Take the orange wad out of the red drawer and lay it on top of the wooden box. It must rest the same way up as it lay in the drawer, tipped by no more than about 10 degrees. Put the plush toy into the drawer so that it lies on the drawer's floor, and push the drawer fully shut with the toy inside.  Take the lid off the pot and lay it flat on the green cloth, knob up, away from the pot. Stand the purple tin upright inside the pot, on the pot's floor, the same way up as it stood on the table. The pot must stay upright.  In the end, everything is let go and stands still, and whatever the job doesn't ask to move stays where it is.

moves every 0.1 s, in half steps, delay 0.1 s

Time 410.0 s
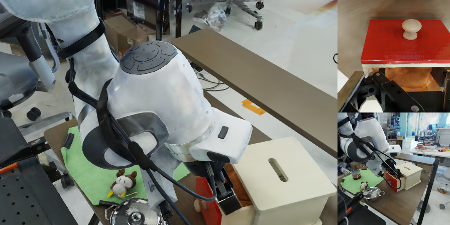C540 R530638350539592511473500596064e446493323

R499504497500502500460
R499506497500502500460
R499504497500502500460
R498504499500502500460
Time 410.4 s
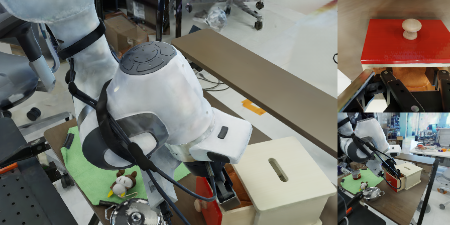C540 R531638350539591511473500596052e446493323

R498504499500502500460
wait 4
R502494501497502507490
R504486501495500513490
R494480500493500525490
R482474496489500534490
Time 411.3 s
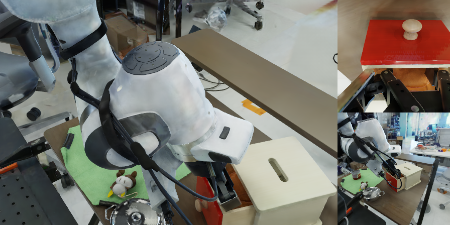C540 R531638350537592511474500596052e446493323

R472468494489500541490
R469464493488500543490
R474464495488500544490
R482466496488500544490
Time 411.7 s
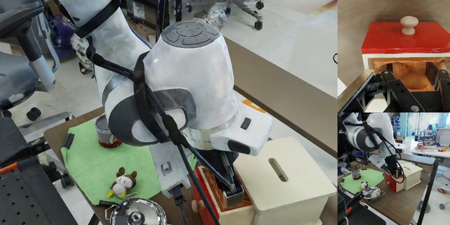C540 R529636349520598506474499597052e444490322

R493468497488498544490
R499472497486498544490
R505476498486498542490
R513482499486498542490
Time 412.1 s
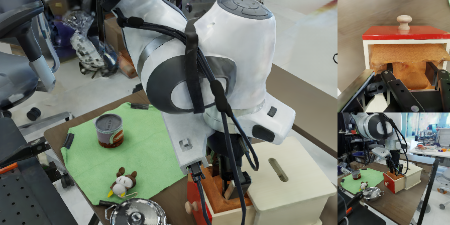C540 R527633350498600500475499597052e444490322

R520486499486498542490
R522488498486498542490
R524490498486498542490
R526492499487498540490
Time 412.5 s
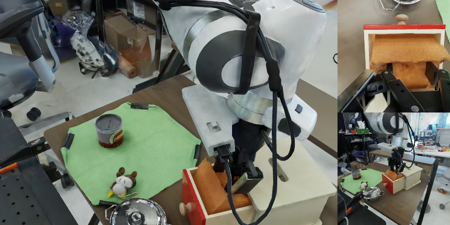C540 R526631350477597495475500597052e449497323

R525494496489498541490
R525496496489498541490
R519498494489498534490
R514500492492498527490
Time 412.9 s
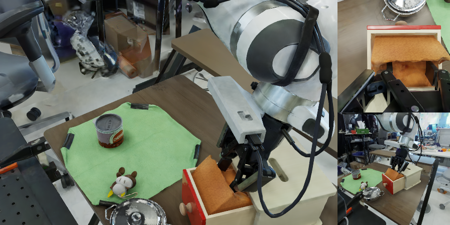C540 R527630350458590489474500597052e455509324

R511502493496500516490
R513502494497500507490
R513502494
R512502496
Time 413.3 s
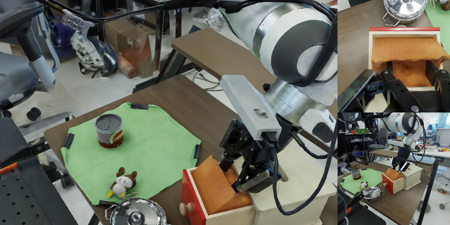C540 R527630349451586487474500597052e459517324

R512502496
R512504496
R512504496
R512504496
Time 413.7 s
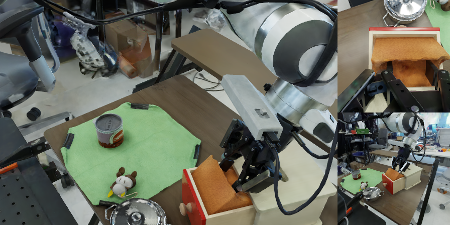C540 R527630349450586487474500597052e459519324

R514500497499500504490
R515498499497498507490
R515496499497498514490
R515496499495500519490
R512496496496500518490
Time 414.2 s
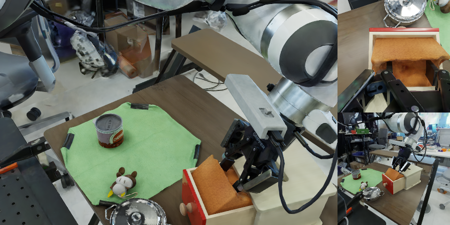C540 R527629349446583485473500596052e460523324

R508498495496500516490
R508498495497500509490
R508498495
R508500496
